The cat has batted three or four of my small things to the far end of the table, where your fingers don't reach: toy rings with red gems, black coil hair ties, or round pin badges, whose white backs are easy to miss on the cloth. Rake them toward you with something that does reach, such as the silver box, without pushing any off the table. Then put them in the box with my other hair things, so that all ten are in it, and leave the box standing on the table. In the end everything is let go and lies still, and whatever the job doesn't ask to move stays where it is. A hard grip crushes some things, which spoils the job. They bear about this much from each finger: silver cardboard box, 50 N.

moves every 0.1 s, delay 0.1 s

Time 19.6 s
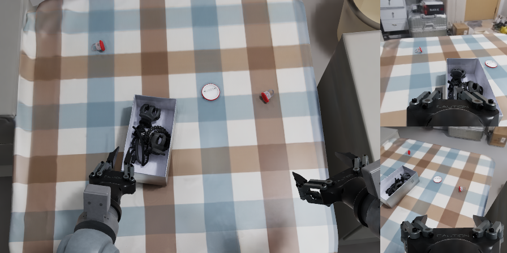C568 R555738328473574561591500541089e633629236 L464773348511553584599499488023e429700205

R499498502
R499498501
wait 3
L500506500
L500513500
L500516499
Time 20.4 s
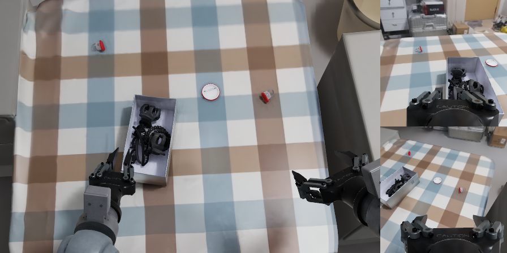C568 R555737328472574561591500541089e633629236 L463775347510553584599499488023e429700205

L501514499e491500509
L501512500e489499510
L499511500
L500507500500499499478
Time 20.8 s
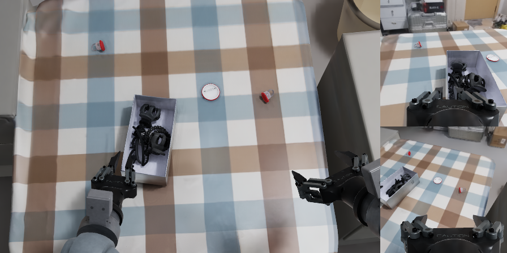C568 R555737328472574561591500541089e633629236 L464780347511553584599499488023e427700208

L500502500500499499478
L500501499499500500487e497499502
hold
hold
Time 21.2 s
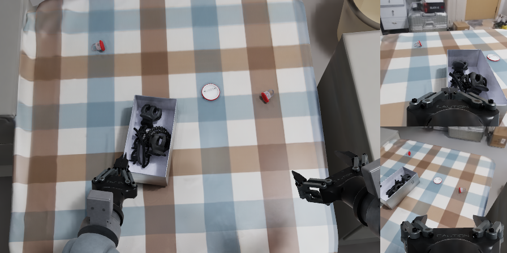C568 R555737328472574561591500541089e633629236 L464780348511553584599499488002e427700209

hold
L500494500
L500487500
L500475500
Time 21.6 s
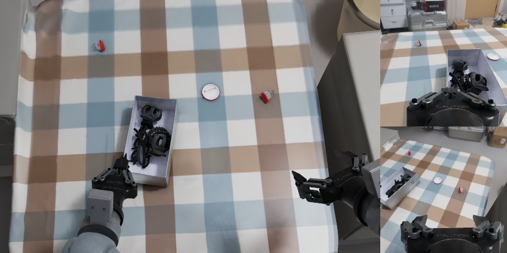C568 R555737328472574561591500541089e633629236 L464779346511554583599499488002e426700208

L499463503e484495494
L500470506e487496499
L502484506
L503496502
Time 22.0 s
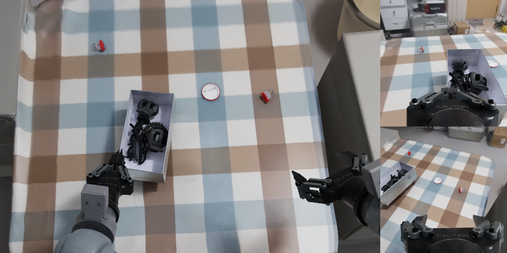C568 R555737328472574561591500541089e633629236 L463771346510554583599499489002e422699206

L502496502
L502496503
L501496503
L501496502
L501497501
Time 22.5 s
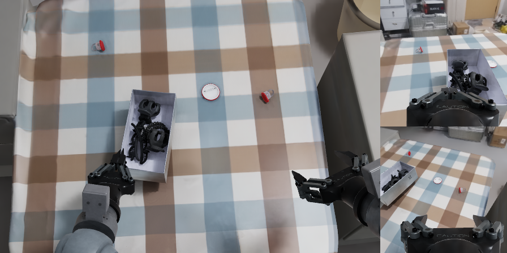C568 R555737328472574561591500541089e633629236 L464771347510554584599499488002e422699206

hold
hold
hold
L496499507499499500499
L492497513498498500499
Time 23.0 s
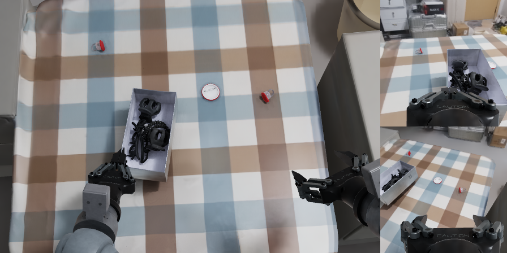C568 R555737328472574561591500541089e633629236 L464770347511554583599498488002e422699209

L483494530495497500499
L476493541491495500499
L471488552491494500499
L471488553490494500499e496496558
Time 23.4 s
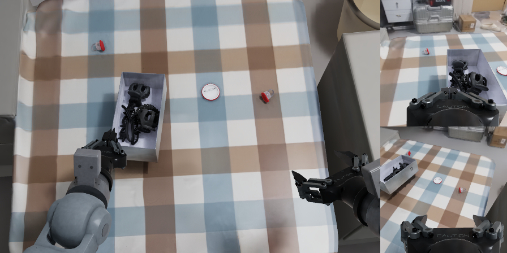C568 R555737328472574561591500541089e633629236 L456767363506562578600498494002e423699222

L470492551489494500499e493491562
L468492551490495501499
L469494550489495501499
L470495549488494500499
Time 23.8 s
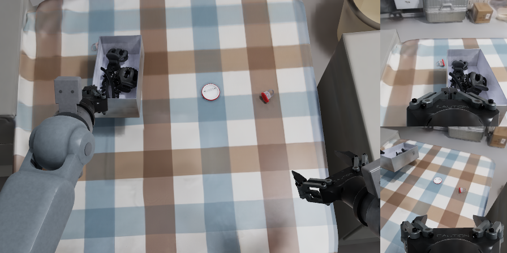C568 R555737328472574561591500541089e633629236 L445762385500574568600498502002e423693248

L470495549489493500499e497464570
L470496548489494500499e493451574
L473511534491496502499
L480524522494497501499
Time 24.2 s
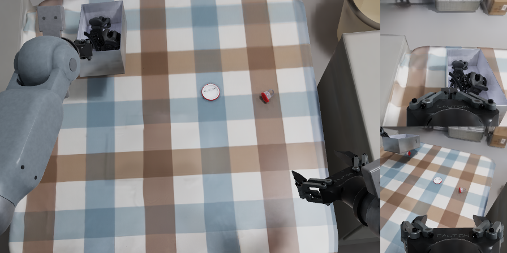C568 R555737328472574561591500541089e633629236 L434756407496580559599498510002e425680273

L494532504495499500499
L494525497497499501499
L495515496e498494505
L499510495e495496502
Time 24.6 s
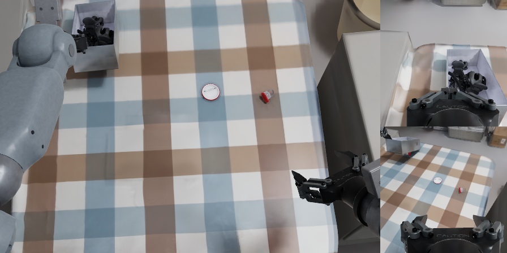C568 R555737328472574561591500541089e633629236 L434767408496583556599498511002e428674281

L498503492
L498501487
L502501472
L505500460
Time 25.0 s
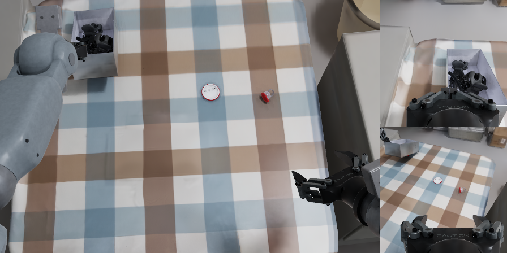C568 R555737328472574561591500541089e633629236 L433767402494583556599500511002e422677275

L505499455e465520455
L506496457e466512460
L506495458
L507496457
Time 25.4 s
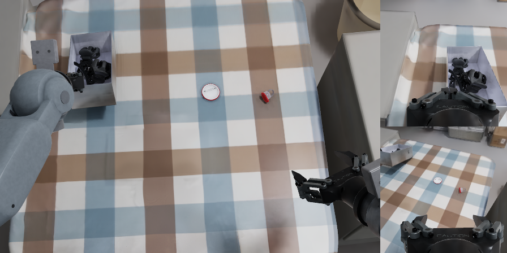C568 R555737328472574561591500541089e633629236 L433768383494583555599500512002e410684258

L507496457
L504496457e472498467
L504496469e473492480
L502496480
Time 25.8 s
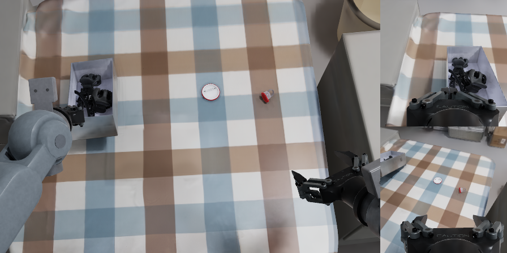C568 R555737328472574561591500541089e633629236 L434768366494583555599499512002e402686246

L503488493
L502480499
L500474506e483484510
L499474507e481480513
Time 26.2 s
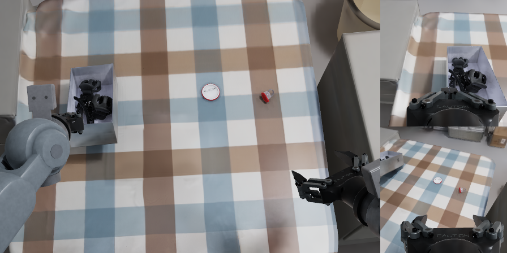C568 R555737328472574561591500541089e633629236 L435762364495583555599498511002e397683244

L497485505
L501497500
L501502499
hold
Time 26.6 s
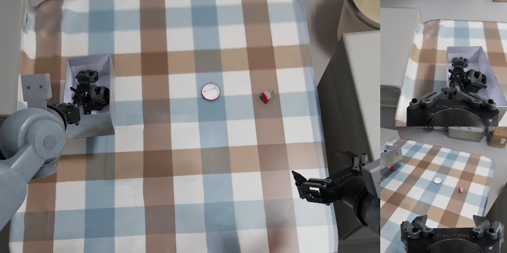C568 R555737328472574561591500541089e633629236 L434758365495583556599499511002e393680247

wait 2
L504502498501503499499
L507503497502506499499
L514506494503513499499e480483499
L522507492505519498499e476478500
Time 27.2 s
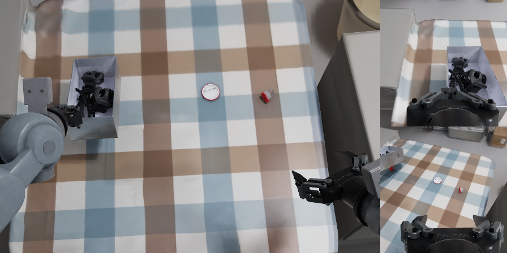C568 R555737328472574561591500541089e633629236 L439759364503581558600496501002e391677246

L524508490506522498499
L525510489506522497499
L526510490506522497499
L523510490506522498499
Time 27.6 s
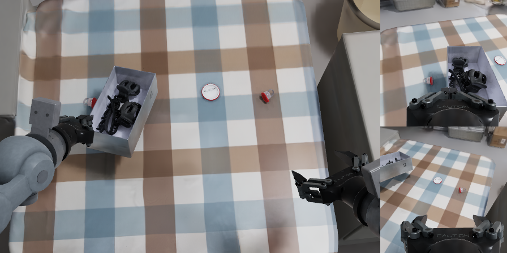C568 R555737328472574561591500541089e633629236 L451762360527575561594493467002e384671246

L523511490506522497499
L523511490506522497499
L521512490506522498499
L523512491507522498499
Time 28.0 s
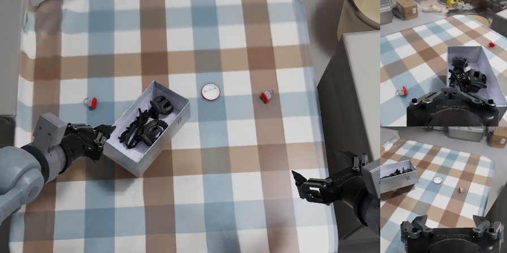C568 R555737328472574561591500541089e633629236 L462765355550567554577493437002e384669249

L525512492507522497499
L524513491506522497499
L518518493505519498499
L515523495504516499499
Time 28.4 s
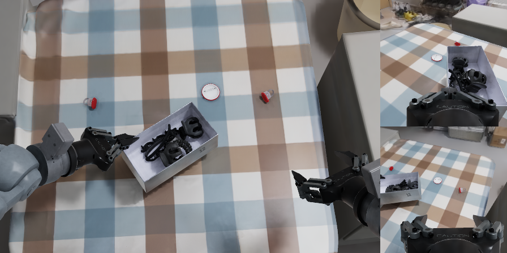C568 R555737328472574561591500541089e633629236 L474769351570559541552497415002e390671255

L505527498502508500499
L497527501
L494521501
L497516499
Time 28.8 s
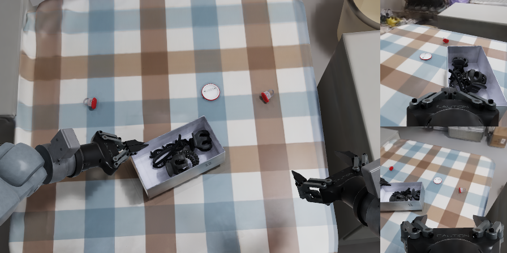C568 R555737328472574561591500541089e633629236 L476779350573558537546498411002e397675259

L499507500
L499503500
L499502500500500500519
L499502500500500500519
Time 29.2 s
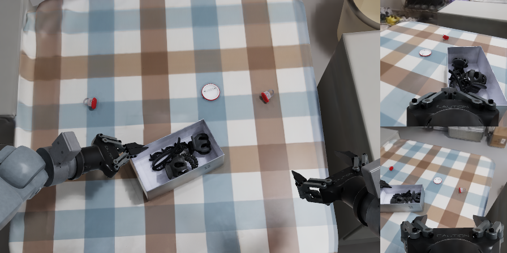C568 R555737328472574561591500541089e633629236 L476780350573558537546499411005e399676260

L498502500500499501515
L498501500500499501505
hold
hold
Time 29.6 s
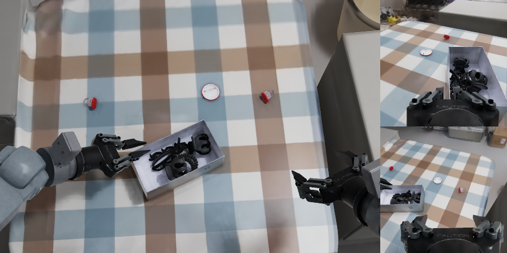C568 R555737328472574561591500541089e633629236 L476780351572558537547499411020e398676260

hold
L499494499
L500486500
L501472501
L503461502e480489489
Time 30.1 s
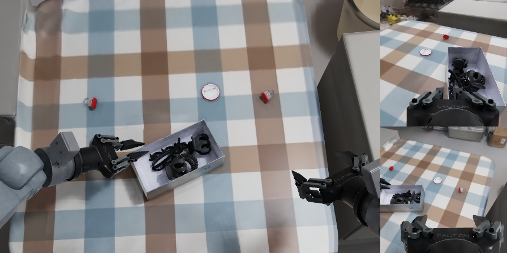C568 R555737328472574561591500541089e633629236 L475776349572559537547498412020e395674258

L503472503e488495491
L504488501
L503500498
hold
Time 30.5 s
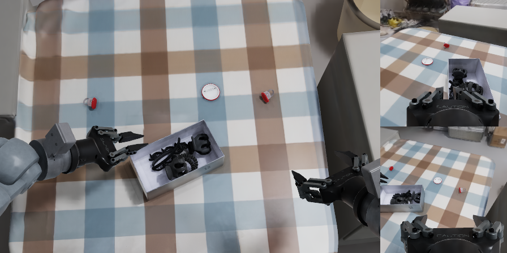C568 R555737328472574561591500541089e633629236 L475769350572558537547499412020e391672256

hold
hold
L497500503498497500540
L493502506497494501540
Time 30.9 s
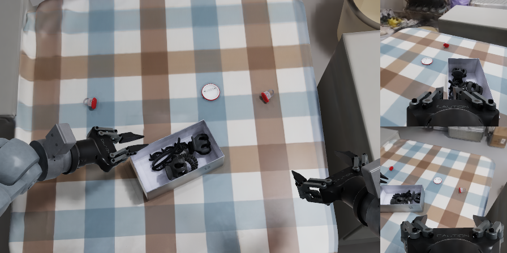C568 R555737328472574561591500541089e633629236 L475770350571559537548498412031e391672256

L486503513495487503531
L479506517493481504512
L478505518493479504500
L478505518492478504500
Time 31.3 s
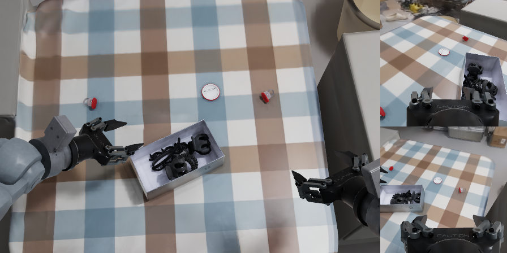C568 R555737328472574561591500541089e633629236 L467773357557567548568494427062e391673254

L478505519492478504500
L479505520492478504500
L480505519492478504500
L479505519492478504500
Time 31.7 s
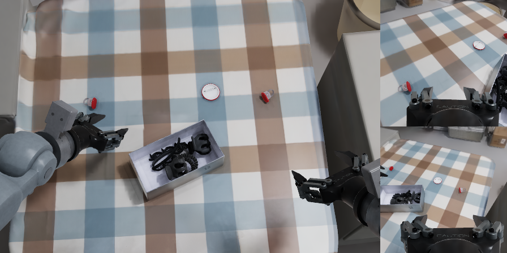C568 R555737328472574561591500541089e633629236 L456776365534577554589493455062e394676254

L479506520492478504500
L477508520492478504500
L475508519492478504500
L474507520492478504500
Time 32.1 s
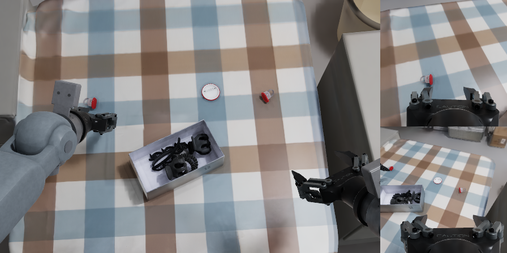C568 R555737328472574561591500541089e633629236 L448779373511585552599495486062e403680258

L480506515494483503500
L486505510496488502500e513495519
L491505503497494502500e503493512
L494502502
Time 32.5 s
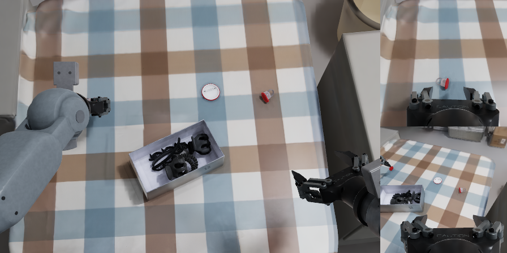C568 R555737328472574561591500541089e633629236 L442780378499588547600498504062e410681264

L499502499
L499501499
L500501499
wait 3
L499509504
L499518508
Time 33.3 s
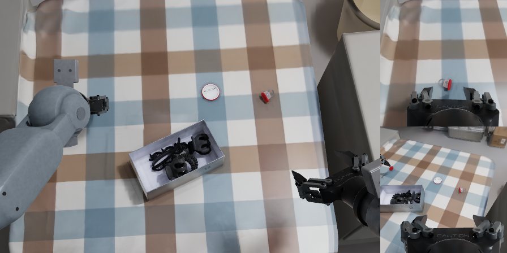C568 R555737328472574561591500541089e633629236 L442781378499588547600499504062e412680266

L497522510
L495522510
L494517507e512493516
L494513505e509493513
